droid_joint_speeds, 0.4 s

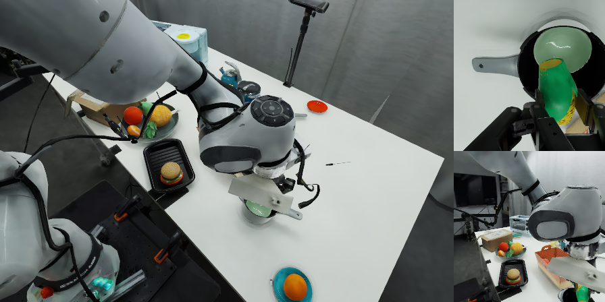R joints -26 3 -6 -142 18 155 -61, 444 -265 132, 21 0 -98, -23 97 -5, 39. Camera 99 -391 698, 51 41 -75, 62 -78 0

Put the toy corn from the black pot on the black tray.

[0.10, -0.22, 0.09, -0.20, -0.22, -0.02, 0.38, 1.00]
